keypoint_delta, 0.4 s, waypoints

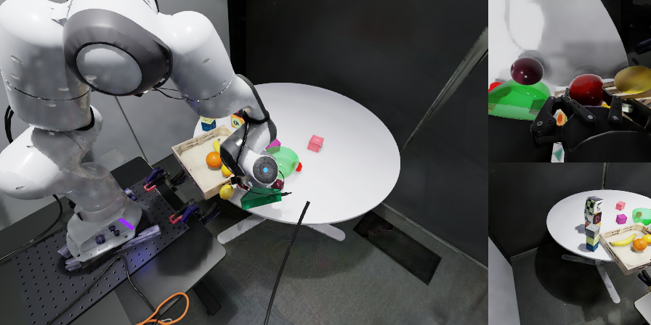R 7 721 552, -13 83 54, -97 0 -24, 79. Camera 758, 0 75 67, 100 0 0

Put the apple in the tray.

R507509501460502485540501506
